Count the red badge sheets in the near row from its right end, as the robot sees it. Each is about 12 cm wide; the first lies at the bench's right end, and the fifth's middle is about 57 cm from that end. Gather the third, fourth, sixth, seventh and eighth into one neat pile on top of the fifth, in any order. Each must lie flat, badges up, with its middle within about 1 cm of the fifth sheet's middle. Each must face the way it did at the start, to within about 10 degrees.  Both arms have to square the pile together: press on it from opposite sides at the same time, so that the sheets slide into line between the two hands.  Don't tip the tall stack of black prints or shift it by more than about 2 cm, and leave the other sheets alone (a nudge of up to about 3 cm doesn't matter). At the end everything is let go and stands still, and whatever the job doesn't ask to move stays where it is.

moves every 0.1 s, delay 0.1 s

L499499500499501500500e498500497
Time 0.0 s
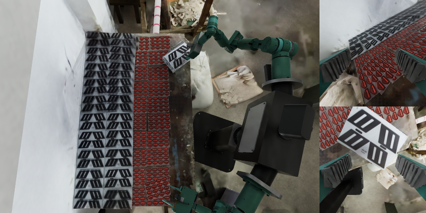C578 R552823414475596508536502593080e616801412 L510823185413540531544531585080e642781140

L496495496498502502500e495500490
L491491495496504504500e489500480
L486487494493507506500e481500471
L483484494491510507500e475499464
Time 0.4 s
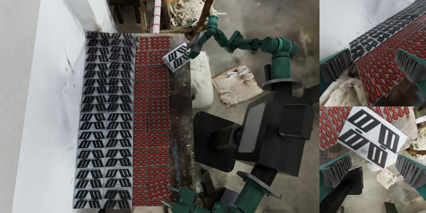C578 R552823414475596508536502593080e616801412 L508821184414538533547537580080e638782134

L480480495490512508500e469496458
L478476497489513509500e462493454
L477473500487514511500e456488453
L476471503486515512500e451483453
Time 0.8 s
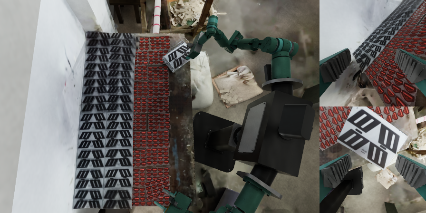C578 R552823414475596508536502593080e616801412 L499813182416534543554556563080e623780116

L477468506486516512500e447478456
L478467510486516512500e445473460
L481467514485517512500e442469465
L484467518486517512500e443465470
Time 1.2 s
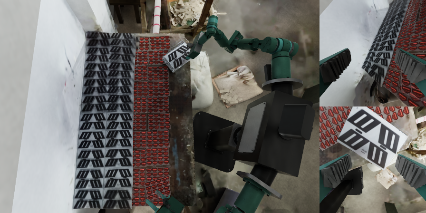C578 R552823414475596508536502593080e616801412 L488800186422530555554577534080e600770098

L486469520487516511500e444463477
L490471521487515511500e447462483
L493474521488514509500e453462488
L496477521489513509500e458465493
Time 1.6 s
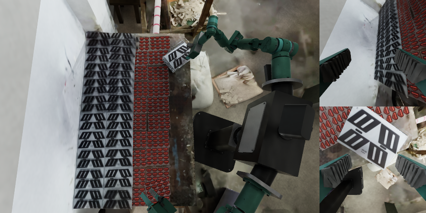C578 R552823414475596508536502593080e616801412 L482787194432530567544590505080e577755088

L498481519492511507500e465468497
L499485516492509506500e472473499
L501489512495506504500e480481501
L502494508498504501500e489489501
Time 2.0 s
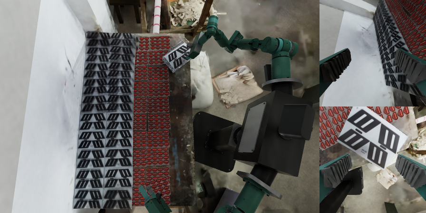C578 R552823414475596508536502593080e616801412 L480779201438532572533593487080e563743087

L502498504e496496500
L501499501
hold
L502499501
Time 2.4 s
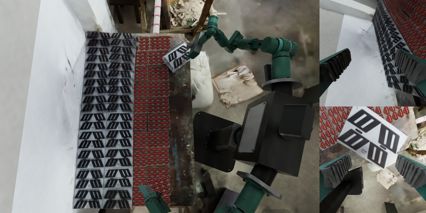C578 R552823414475596508536502593080e616801412 L481778202440533573532593485080e561741087

L502499501
L502499501
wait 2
L498502499501498499500e501503500
L493508495503495497500e502509501
L487515490505492494500e504518502
L482524487508489490500e506527504
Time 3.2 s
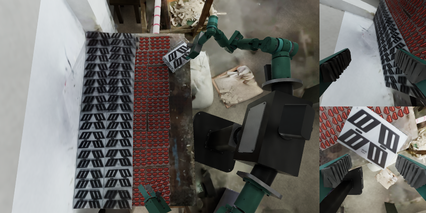C578 R552823414475596508536502593080e616801412 L479780201438532572536593490080e561744087

L480534487511486486500e505536508
L479543490512484485500e503543513
L480553497514484482500e500549519
L484561509515485479500e495554526
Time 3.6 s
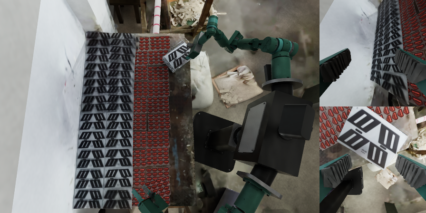C578 R552823414475596508536502593080e616801412 L471794196431535564553584511080e563757090

L490567524515485477500e489556534
L496570541515488476500e483556542
L503568558514491475500e478553550
L510563574511494475500e471547558
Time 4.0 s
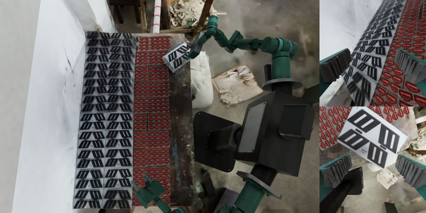C578 R552823414475596508536502593080e616801412 L467829209433548557574552543080e557783108

L517554587509498476500e466540565
L522544595507501478500e464530569
L527533598504503480500e462520573
L529521594501505483500e462510573
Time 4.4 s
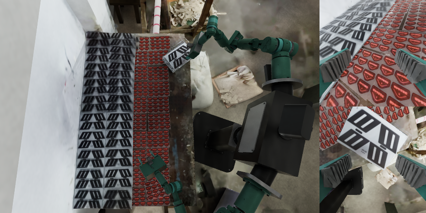C578 R552823414475596508536502593080e616801412 L474851241449560561584520550080e545798132

L528511587499507486500e464500571
L526504577497507490500e467492568
L523498565495506493500e471486562
L518494553494505495500e476483556
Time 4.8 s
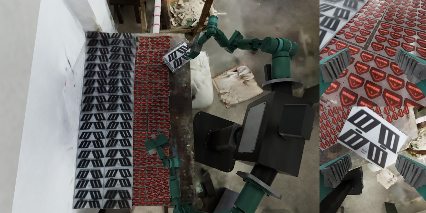C578 R552823414475596508536502593080e616801412 L488858281471572563591501541080e528798165

L514493542494504497500e481482547
L510493531495504499500e486483537
L505493521496503500500e490487526
L502496512e495492515
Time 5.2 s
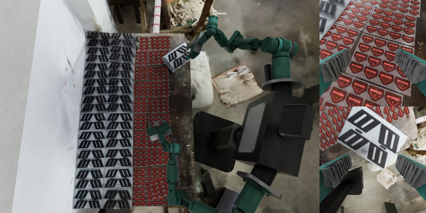C578 R552823414475596508536502593080e616801412 L493856297478578559593500536080e521792183

L501498505e498497505
L501500500
hold
hold
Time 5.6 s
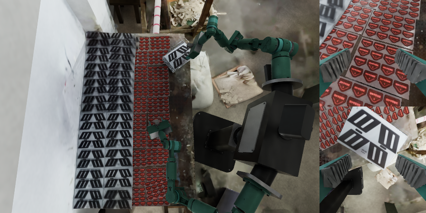C578 R552823414475596508536502593080e616801412 L493854300478579558594501535080e519790187

hold
R498500500e500500500
R492502499502497501500e498499500
R484504497504495502500e497499499
R476505496505493503500e495498499
R469506494507490504500e494496499
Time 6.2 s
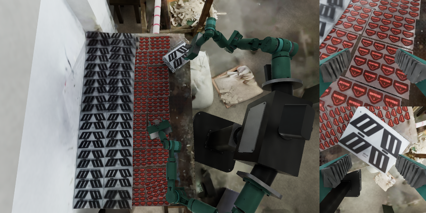C578 R547824413472596511531498595080e615800412 L493855300478579558594501535080e519790187

R464508492509488504500e492496499
R460509490511485505500e491495499
R457509487512483506500e491494500
R455510483514482506500e490493500
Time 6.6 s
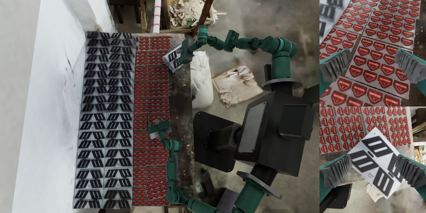C578 R530828409463591518511485598080e612799412 L493855300478579558594501535080e519790187

R454511481516480506500e489493500
R455511477517478507500e490492500
R458510473519476507500e491492501
R461510470520474507500e490491501
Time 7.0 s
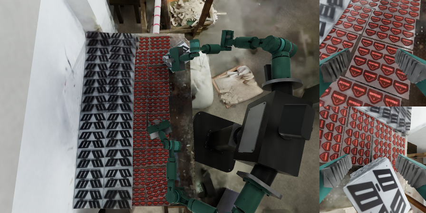C578 R510833400447581525483461590080e608795412 L493855300478579558594501535080e519790187

R464510467520473508500e491491502
R470512464520473508500e491491503
R476513463519473507500e491490503
R481513462519473506500e491490503
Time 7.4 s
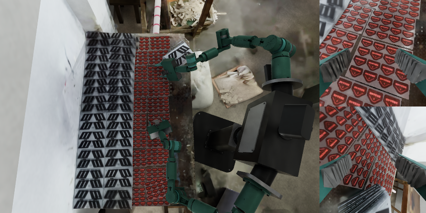C578 R497837387430568523460436566080e605792413 L493855300478579558594501535080e519790187

R487513463518473505500e491491502
R493514465516475505500e493492503
R498515469514478504500e494492503
R501514474513480503500e494493502
